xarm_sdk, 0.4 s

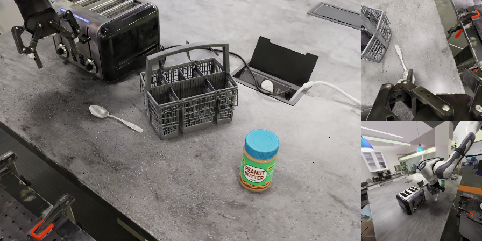R 406 104 195, -14 -55 -83, -97 25 0, 88. Camera -40 -599 699, 60 46 -66, 61 -79 0
arm.set_servo_cartesian([406.1, 103.9, 195.5, -179.7, -34.4, -104.5])
arm.set_gripper_position(850)

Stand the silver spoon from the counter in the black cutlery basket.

arm.set_servo_cartesian([446.0, 109.7, 133.8, -180.0, -39.1, -84.8])
